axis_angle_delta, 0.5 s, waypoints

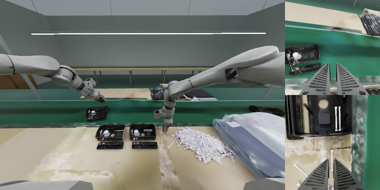R 338 -153 23, 0 0 -100, 100 -2 0, 14. L 477 355 227, 57 -16 -81, -3 -98 17, 19. Base. Camera -121 25 595, 89 0 -46, -1 -100 0

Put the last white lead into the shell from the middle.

right position: 0.0 0.2 -0.8; rotation: -0.04 -0.88 0.48 0.5; gripper: 1.4
left position: 0.0 0.0 0.0; rotation: -0.74 0.57 0.36 0.3; gripper: 2.0
base: 0.0 0.0 0.0
